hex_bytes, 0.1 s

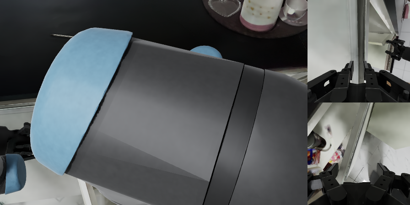R 158 744 490, 23 95 20, 66 0 -75, 75. L -249 733 405, 85 48 21, 45 -88 17, 20. Camera 696, 0 81 59, 100 0 0

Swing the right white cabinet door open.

8238388117F77BC816335800800800800800800C54
